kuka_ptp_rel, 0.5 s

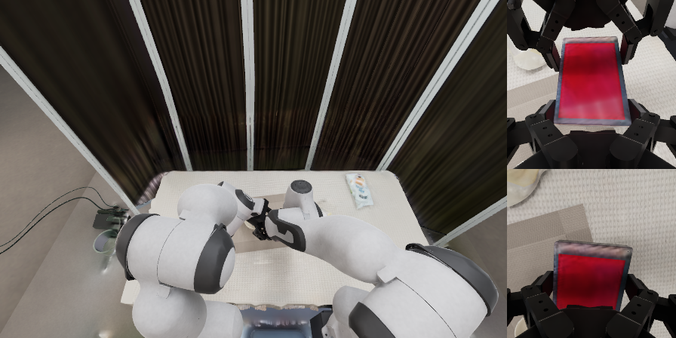R joints -25 -16 57 -155 28 142 64, 343 -53 139, -4 4 -100, -98 19 5, 81. L joints -4 1 -13 -149 -63 131 94, 360 11 134, -18 -65 -74, -96 27 -1, 80. Camera -63 73 1067, 64 2 -77, -1 -100 -3

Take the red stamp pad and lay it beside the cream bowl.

R: PTP_REL {A1 1.30, A2 0.57, A3 -6.68, A4 -2.64, A5 2.62, A6 1.37, A7 -8.14}
R: GRIP(41.9)
L: PTP_REL {A1 0.19, A2 0.74, A3 0.93, A4 1.79, A5 3.15, A6 -2.29, A7 0.20}
L: GRIP(39.8)
